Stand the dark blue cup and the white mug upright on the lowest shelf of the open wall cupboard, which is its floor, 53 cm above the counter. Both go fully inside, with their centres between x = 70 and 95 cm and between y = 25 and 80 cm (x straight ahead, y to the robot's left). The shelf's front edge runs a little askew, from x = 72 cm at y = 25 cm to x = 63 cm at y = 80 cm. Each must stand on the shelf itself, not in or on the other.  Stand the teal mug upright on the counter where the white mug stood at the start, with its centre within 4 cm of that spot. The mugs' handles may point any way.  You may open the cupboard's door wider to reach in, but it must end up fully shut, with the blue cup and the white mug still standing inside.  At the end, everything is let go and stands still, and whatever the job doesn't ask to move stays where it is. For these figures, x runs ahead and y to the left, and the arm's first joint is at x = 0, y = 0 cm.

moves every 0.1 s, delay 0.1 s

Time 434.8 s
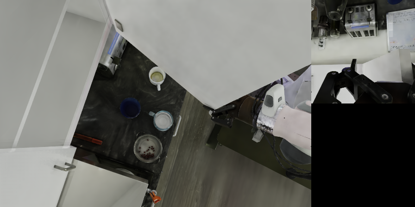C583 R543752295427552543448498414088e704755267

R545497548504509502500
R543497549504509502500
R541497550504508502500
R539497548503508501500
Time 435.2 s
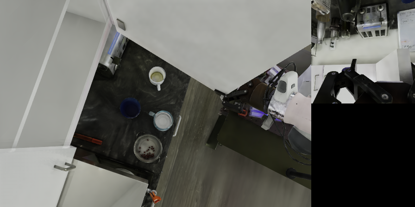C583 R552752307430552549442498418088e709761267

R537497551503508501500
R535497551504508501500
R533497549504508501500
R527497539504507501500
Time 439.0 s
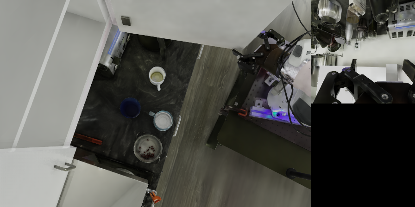C583 R567761336440551561430504428088e712771264

R497530473495492501500
R491534467493489499500e523506535
R492525472493490500500e519503531
R488526470492490499500
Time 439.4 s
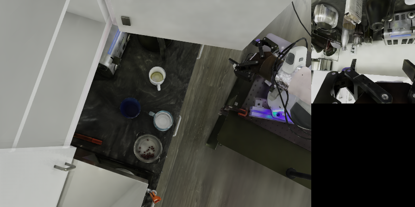C583 R566769330438555556436505424088e716773268

R484527470491490497500
R479532468490489496500
R481526473491491496500
R477527471490491494500
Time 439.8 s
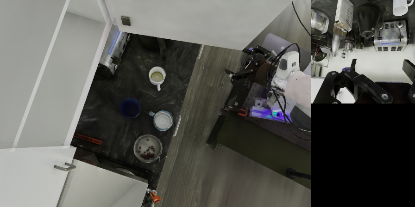C583 R563777324436559548443504418088e718770275

R473528469489491493500
R469530466489490491500
R474522471491492493500
R470520470490492491500
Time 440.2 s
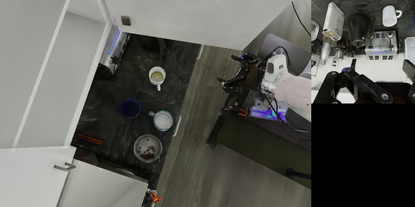C583 R557786318437566540449503414088e715760280

R467519469490493490500
R462521466489493488500
R468516471491494491500
R464517472491495490500
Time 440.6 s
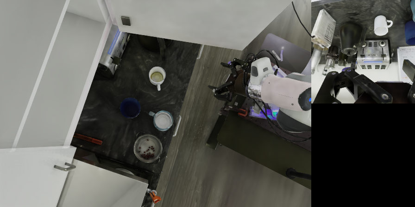C583 R550792313441574534453503412088e706748283

R460517473490496489500
R456518472490497488500
R464513477491498491500
R460514481491500491500
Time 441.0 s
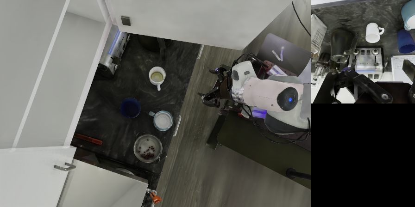C583 R541797307448581528457503410088e693736286

R457514483491502491500
R453515482491503490500
R462511484492503492500
R460513487492504492500
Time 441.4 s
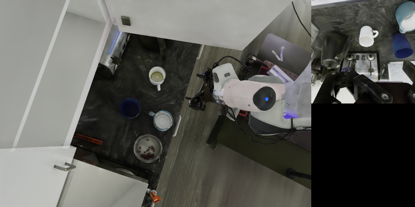C583 R530801304454586524457503410088e678727288

R459515490492506492500
R455517491493508492500
R464513492494507494500
R464517497496508497500
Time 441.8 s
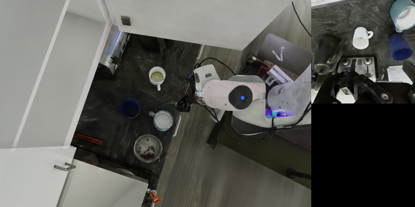C583 R520806302460589521454501411088e663722290

R464521502498510499500
R462525505500511502500
R465532508503511506500
R471538511504511510500
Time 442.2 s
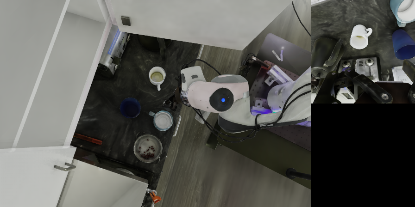C583 R511813305462588527446502416088e650721292

R479535510504509510500
R489537511506508513500
R496537513508508515500
R500529509506506512500
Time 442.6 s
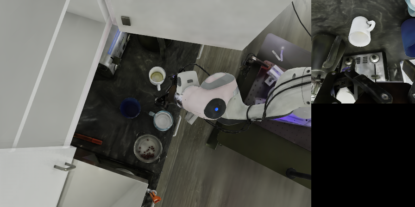C583 R506825310453579539439503421088e641721294

R505529509506505512500
R505525509507504512500
R504524509506504513500
R503517505503504509500e489500510
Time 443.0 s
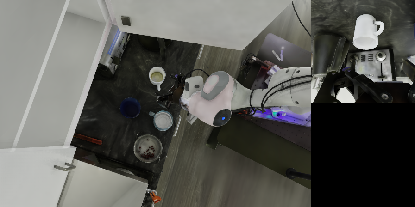C583 R508834314445569547437503423088e637722293

R501513505502504508500e490500514
R500510503503503507500
R500511501503503507500
R500511500502503507500
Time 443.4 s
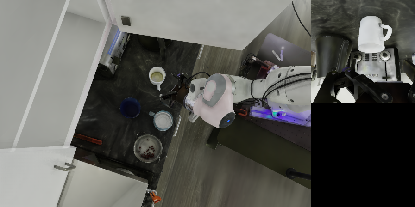C583 R510838317442563551435503424088e634722295

R500509500502502506500
R499508501501502506500
R499507501501502506500
R500507501501503506500
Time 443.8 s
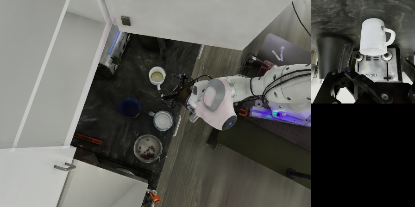C583 R511841317440559554435502424088e632722298

R499506500501502505500
R498504499500502504500
R497501498499502503500
R497500498499502503500
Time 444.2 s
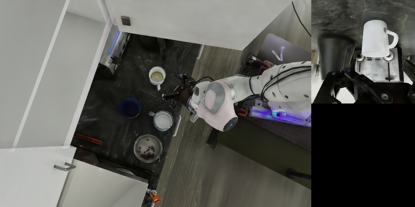C583 R512843318439557555434502425088e631722300

R496498498499502503500
R496498498499501503500
R496498497
R497499498
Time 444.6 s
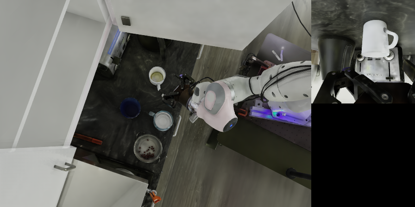C583 R512843318438556555434501425088e630722301

R497499499
R498499499
R498499500
hold
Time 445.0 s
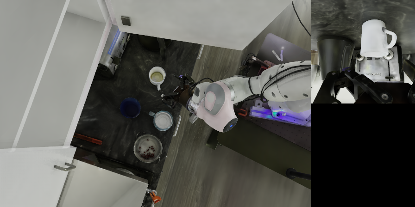C583 R511843317438556555433500425088e630722301

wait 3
Re500500500
R500500501e500500501
R499499501e500500502
R499498500499501500500e500500502
R498498498e500500503
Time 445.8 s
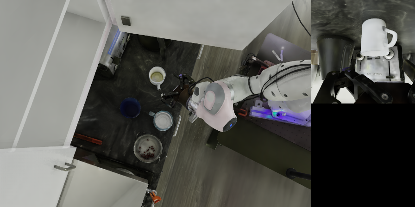C583 R511842318438556556433500426088e630722302

R498498496e500500504
R498499496e500500504
R498499496e499500504
R499500497500501500500e498500504
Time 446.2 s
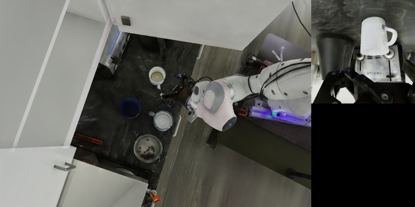C583 R510842318438556555433499426088e630722303

R499501498e498500504
R499502499e497501504
R499502499e496501504
R498502500e496501503
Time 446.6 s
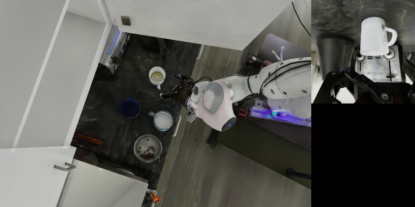C583 R510842319439556556432499427088e629722304

R498502500e496501502
R498501500501501499500e496501501
R498501499e497501500
R499501499e497501499
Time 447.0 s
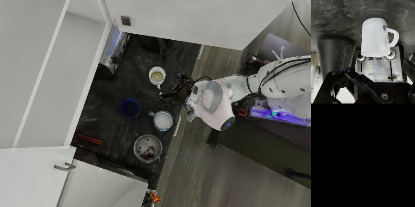C583 R510843319439556556432499427088e628722305

Re498501497
Re499500497
R499499498e500500496
R499498498
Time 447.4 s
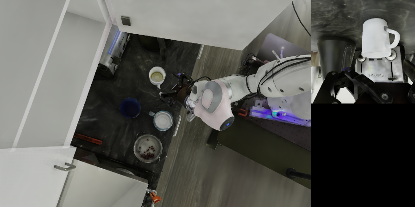C583 R510843320440556556431499427088e628722305

R499498497
R500499498
hold
hold
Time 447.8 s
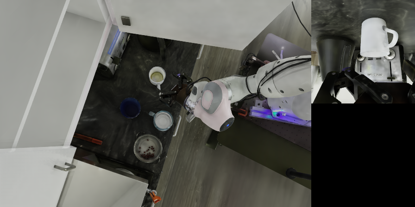C583 R509843319439556556432499427088e628722305

hold
hold
hold
hold
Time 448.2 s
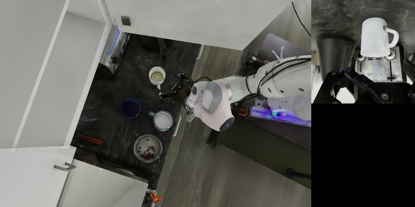C583 R509843319439556557432500427088e628722305

hold
hold
hold
R493508507
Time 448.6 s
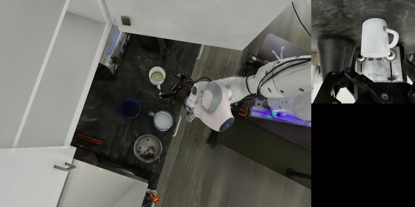C583 R509843319440556557431500427088e627723305

R488515513501501500500
R487517514
R484519513
R483518512
